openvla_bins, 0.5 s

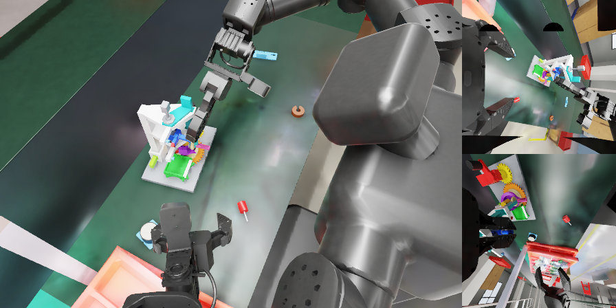R -101 -47 846, -44 85 29, -20 22 -95, 12. L -86 146 727, -8 -23 97, 99 -10 6, 108. Camera 886, 0 -52 -85

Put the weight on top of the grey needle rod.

127 127 129 129 128 130 65 128 128 128 128 128 128 255
